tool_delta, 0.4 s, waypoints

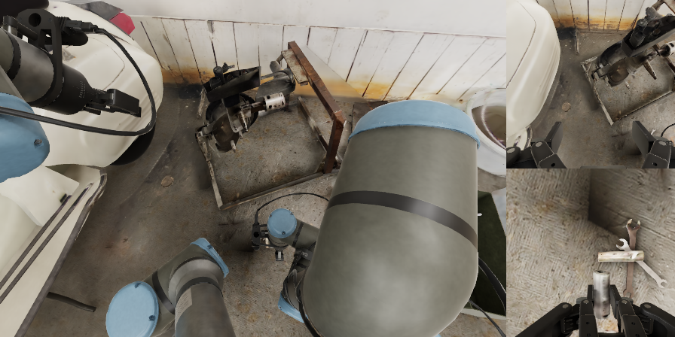R 50 872 154, 0 100 0, 3 0 100, 24. L -305 323 335, 4 87 49, 99 2 -11, 88. Camera 939, -5 87 50, 100 5 0

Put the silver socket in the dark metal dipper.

R433595467498500550476
